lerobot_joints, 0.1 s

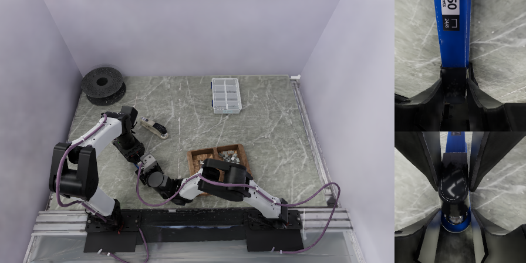R joints 77 133 67 51 33 8, 215 215 18, 72 66 -23, 68 -74 1, 38. L joints -10 91 59 -57 -1 -52, 237 235 58, 1 1 -100, 67 -75 0, 28. Camera -177 12 962, 51 -2 -86, -2 -100 2
{"right_j1.pos": 76.6, "right_j2.pos": 133.4, "right_j3.pos": 66.7, "right_j4.pos": 50.9, "right_j5.pos": 33.1, "right_j6.pos": 7.9, "right_grip.pos": 43, "left_j1.pos": -10.1, "left_j2.pos": 90.9, "left_j3.pos": 58.7, "left_j4.pos": -57.3, "left_j5.pos": -1.2, "left_j6.pos": -52.5, "left_grip.pos": 31}

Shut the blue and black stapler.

{"right_j1.pos": 76.6, "right_j2.pos": 133.5, "right_j3.pos": 66.8, "right_j4.pos": 50.9, "right_j5.pos": 33.2, "right_j6.pos": 8.1, "right_grip.pos": 0, "left_j1.pos": -11.0, "left_j2.pos": 92.4, "left_j3.pos": 55.4, "left_j4.pos": -53.2, "left_j5.pos": -1.9, "left_j6.pos": -53.2, "left_grip.pos": 18}
